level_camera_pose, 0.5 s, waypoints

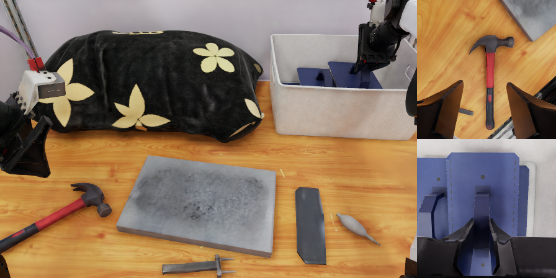R 403 421 751, 3 73 69, 100 3 -8, 20. L -309 394 395, 45 82 35, 62 -1 -78, 66. Camera 549, -1 67 75, 100 2 0
R601605438503573569600503492020 L423599349545582535562499422066

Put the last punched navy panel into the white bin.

R601610438506574567600500491000 L423599349545582534562499421066
